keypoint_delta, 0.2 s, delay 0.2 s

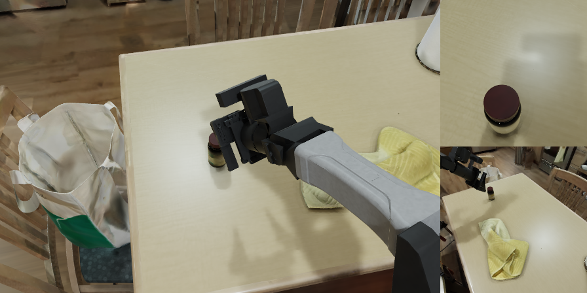R 50 656 438, -33 71 62, 87 -1 49, 74. Camera 797, 0 83 56, 100 0 0

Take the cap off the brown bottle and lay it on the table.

R489510506500503495499505496
